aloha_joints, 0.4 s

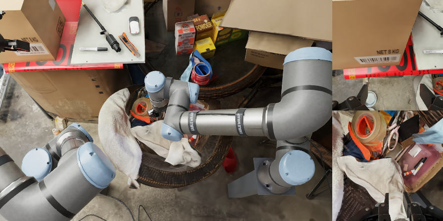R joints -14 -110 -105 -60 90 53, 263 15 90, -1 -9 -100, 38 -92 8, 28. L joints -44 -53 -111 -85 70 42, 373 538 438, 48 0 -88, -1 -100 -1, 88. Camera -170 -14 1137, 40 2 -92, 1 -100 -1
[-0.776, -0.920, -1.946, -1.482, 1.224, 0.733, 1.00, -0.245, -1.925, -1.829, -1.049, 1.564, 0.927, 0.32]

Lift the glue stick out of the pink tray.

[-0.776, -0.920, -1.946, -1.482, 1.224, 0.733, 1.00, -0.328, -2.172, -1.965, -0.824, 1.648, 1.382, 0.31]
